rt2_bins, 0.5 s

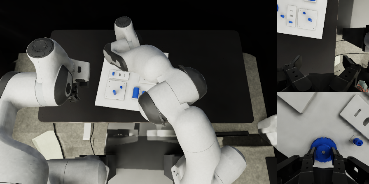R 622 72 41, 0 -1 -100, -49 87 -1, 31. L 329 255 327, 0 -1 -100, -100 -2 0, 85. Camera 62 6 1108, 31 0 -95, 0 -100 0

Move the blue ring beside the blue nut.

0 128 128 127 128 128 128 122 128 128 128 128 128 128 0
